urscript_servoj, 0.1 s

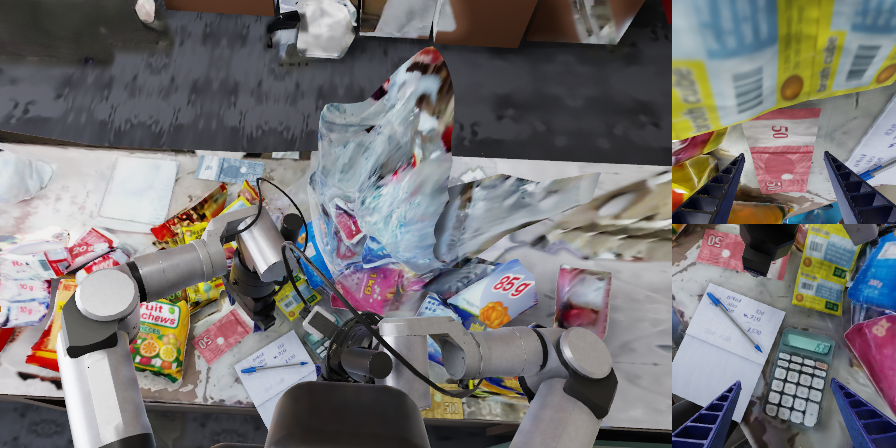R joints -65 -47 50 -140 -62 87 -50, 279 0 113, 26 43 -87, 85 -52 0, 84. L joints -88 48 -84 -85 93 89 78, 354 185 22, -18 19 -96, -72 -70 0, 76. Camera 71 -12 1100, 42 1 -91, 5 -100 1
servoj([-1.1429, -0.8156, 0.8749, -2.4381, -1.0898, 1.5251, -0.8705]) # right
rq_move(47) # right
servoj([-1.5331, 0.8319, -1.4724, -1.4784, 1.6309, 1.5607, 1.3600]) # left
rq_move(68) # left

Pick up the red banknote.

rq_move(46) # right
servoj([-1.5250, 0.8249, -1.4762, -1.4646, 1.6266, 1.5522, 1.3611]) # left
rq_move(67) # left
